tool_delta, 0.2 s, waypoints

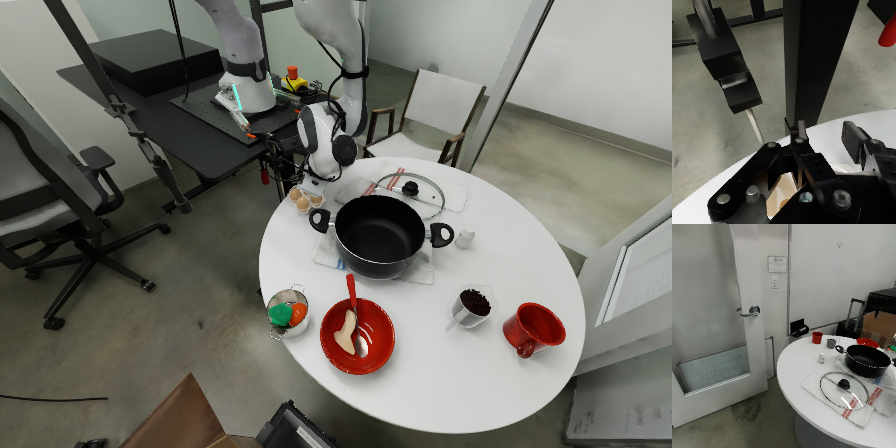R -115 567 715, -41 69 60, 83 1 56, 34. Camera 631, 1 75 66, 100 -1 0

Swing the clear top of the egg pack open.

R511499495500497497501
